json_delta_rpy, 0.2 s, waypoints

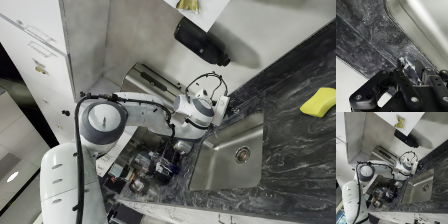R 759 87 100, 55 8 -83, -61 71 -34, 31. Camera 125 -447 484, 60 79 -13, 36 -41 -84

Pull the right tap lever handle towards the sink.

{"arm": {"position": {"x": 3.4, "y": -1.2, "z": -1.0}, "rotation": {"roll": -0.1, "pitch": -0.2, "yaw": 0.2}, "grip": 0.35}}
